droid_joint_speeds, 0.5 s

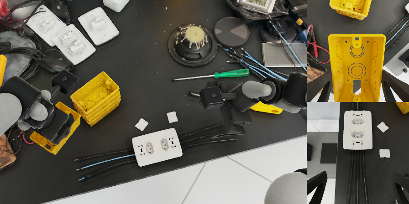R joints -38 74 -60 -107 21 -3 -50, 368 -175 134, -2 64 -77, 100 1 -1, 88. L joints -92 35 -109 -83 84 37 -16, 421 183 177, 10 -14 -99, -74 -67 2, 66. Camera 9 52 1136, 40 -10 -91, -24 -97 0

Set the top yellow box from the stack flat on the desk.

[0.00, 0.00, 0.00, 0.00, 0.00, 0.00, 0.00, 0.00, 0.18, 0.12, -0.11, -0.05, 0.03, -0.19, 0.22, 0.40]
